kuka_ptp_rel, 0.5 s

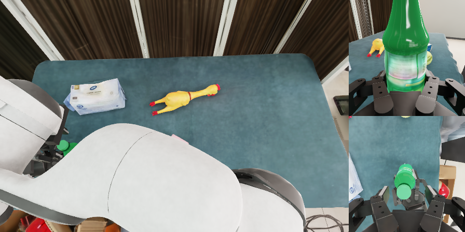R joints 30 31 34 -81 -17 106 111, 390 326 286, 0 0 -100, -100 1 0, 62. L joints -74 -45 122 -138 -32 119 94, 395 339 119, 30 -93 -24, -95 -31 3, 54. Camera 208 -25 866, 43 4 -90, 3 -100 -3

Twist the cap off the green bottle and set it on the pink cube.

R: PTP_REL {A1 0.87, A2 1.10, A3 -0.28, A4 1.74, A5 -0.27, A6 -0.62, A7 0.14}
R: GRIP(62.0)
L: PTP_REL {A1 0.16, A2 -1.28, A3 0.27, A4 0.18, A5 0.99, A6 0.44, A7 -0.10}
L: GRIP(13.9)
